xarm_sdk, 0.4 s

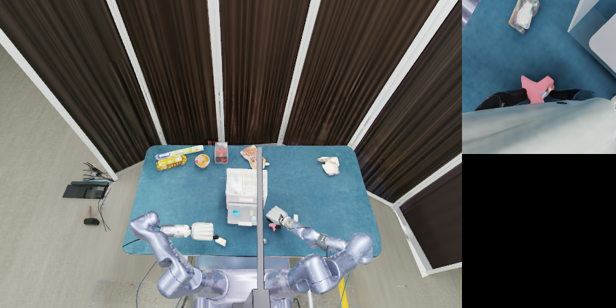R 321 -173 31, -24 8 -97, 76 64 -14, 28, tips -2 94 112, -15 120 137, -22 85 85, -38 77 76, -54 79 68. L 243 161 107, 10 -27 -96, -13 -96 26, 46, tips -5 88 120, 8 127 142, 19 82 84, 31 76 70, 49 80 63. Camera -117 45 1411, 54 1 -84, 0 -100 -1
right.set_servo_cartesian([320.9, -172.6, 31.0, -172.0, -12.0, 128.3])
right.set_gripper_position(228)
right.move_thumb(-2.2, 94.2, 112.0)
right.move_index(-15.1, 120.0, 137.3)
right.move_middle(-22.3, 84.5, 85.3)
right.move_ring(-37.8, 77.3, 76.2)
right.move_little(-54.3, 79.0, 67.9)
left.set_servo_cartesian([243.0, 160.9, 107.4, 164.8, -7.6, -5.7])
left.set_gripper_position(383)
left.move_thumb(-5.5, 88.5, 120.4)
left.move_index(8.0, 126.7, 142.3)
left.move_middle(18.6, 81.7, 83.7)
left.move_ring(31.5, 76.0, 69.7)
left.move_little(48.9, 80.2, 62.9)

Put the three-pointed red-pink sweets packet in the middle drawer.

right.set_servo_cartesian([320.4, -182.5, 110.4, -173.1, -8.5, 133.1])
right.set_gripper_position(165)
right.move_thumb(-2.3, 94.1, 112.3)
right.move_little(-54.3, 79.0, 67.8)
left.set_gripper_position(421)
left.move_thumb(-5.5, 88.9, 119.7)
left.move_index(8.0, 126.1, 142.2)
